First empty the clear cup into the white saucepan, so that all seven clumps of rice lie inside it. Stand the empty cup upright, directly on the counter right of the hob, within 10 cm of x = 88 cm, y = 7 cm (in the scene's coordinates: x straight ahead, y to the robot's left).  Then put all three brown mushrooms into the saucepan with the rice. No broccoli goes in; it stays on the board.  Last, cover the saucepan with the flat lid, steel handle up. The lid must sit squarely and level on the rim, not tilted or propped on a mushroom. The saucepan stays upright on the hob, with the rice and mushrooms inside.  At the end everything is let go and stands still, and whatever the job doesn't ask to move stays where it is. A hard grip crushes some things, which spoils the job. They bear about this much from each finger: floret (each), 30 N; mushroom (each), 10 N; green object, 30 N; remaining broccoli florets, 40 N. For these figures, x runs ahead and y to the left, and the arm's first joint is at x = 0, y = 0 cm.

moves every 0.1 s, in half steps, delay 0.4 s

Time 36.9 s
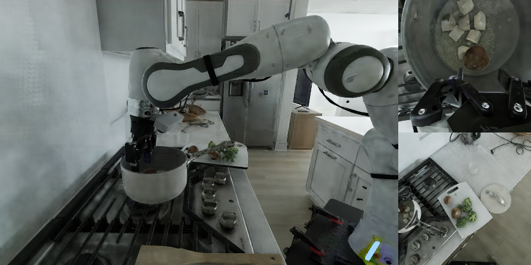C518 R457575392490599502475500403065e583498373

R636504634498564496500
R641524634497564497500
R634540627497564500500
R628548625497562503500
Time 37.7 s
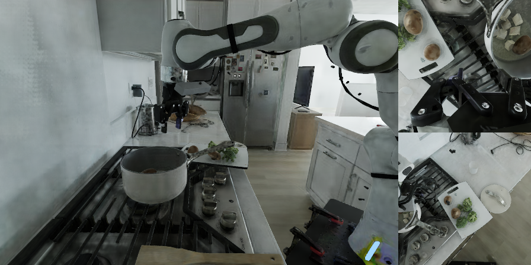C518 R479557425493599508435502424065e597486379

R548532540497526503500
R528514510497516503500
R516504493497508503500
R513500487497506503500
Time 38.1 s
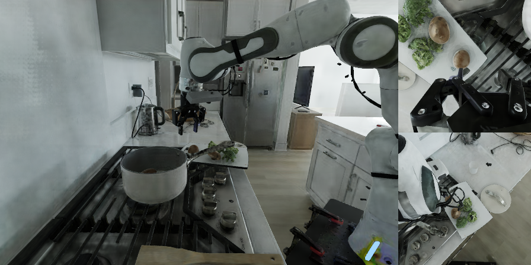C518 R493567447496599510415502447065e601483383

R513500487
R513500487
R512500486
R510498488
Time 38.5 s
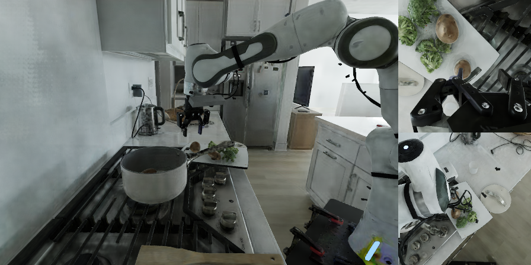C518 R495569450496599510413502451065e602483384

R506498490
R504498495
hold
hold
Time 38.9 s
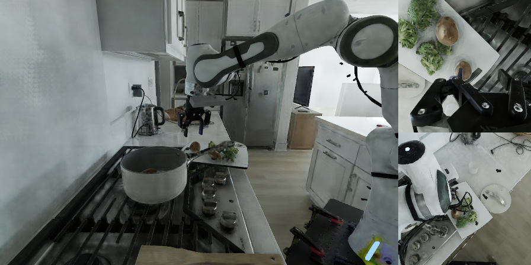C518 R496569449495599509412500452065e603483384

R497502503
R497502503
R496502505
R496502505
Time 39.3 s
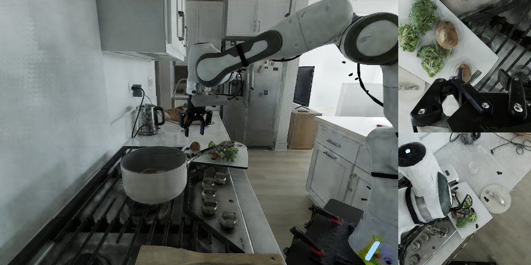C518 R497569447495600508412499453065e605482384

R496502505
R496502505
R496502505
R500508528503500500493
R503516552503500500493
R509538580501500498494
R510556600
R505576582
R494586555
R487582525
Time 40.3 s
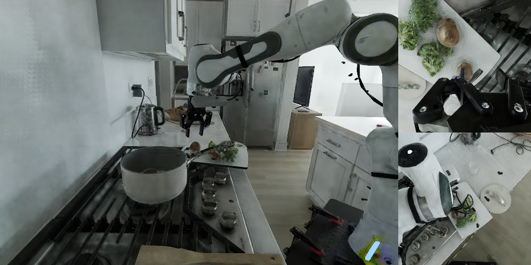C518 R498570450495599510412500453058e604482385

R482574509496496502500
R485556503495496503500
R490540502495496503500
R495522503493496505500
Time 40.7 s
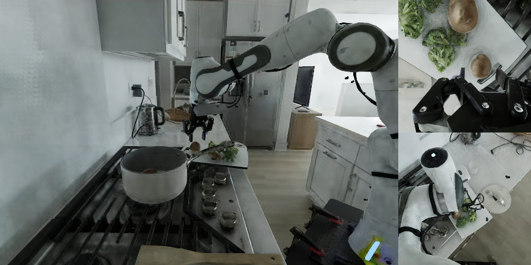C518 R500581462497599512411502455058e599486388

R499510502493496505500
R500502500493496505500
R498500499495496503500
R500500497495496503500
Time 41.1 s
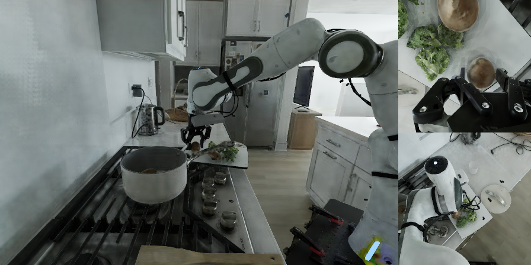C518 R498589463497599512411503454058e595489389

R500500497495496503500
R498500499495496503500
hold
hold
